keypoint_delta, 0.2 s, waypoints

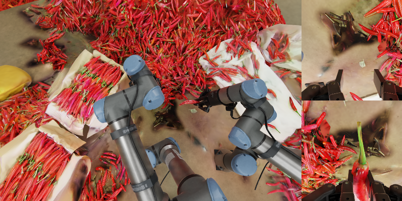R 260 719 220, -41 91 10, -23 0 -97, 20. L 45 674 239, 35 94 -6, 16 0 99, 48. Camera 1024, -1 95 31, 100 1 0

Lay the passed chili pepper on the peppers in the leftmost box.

R386488502500501497500501507 L517527493510494514527493503
